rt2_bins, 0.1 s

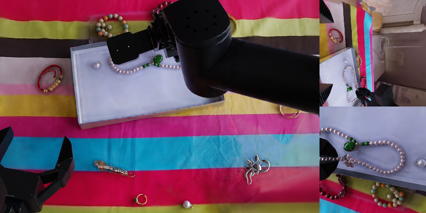R 579 -11 39, 34 7 -94, 88 32 34, 4. L 362 215 138, 94 -18 -29, -19 -98 2, 94. Camera 145 7 851, 34 0 -94, -1 -100 -1

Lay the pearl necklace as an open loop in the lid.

0 128 128 124 128 128 128 255 128 128 128 128 128 128 0
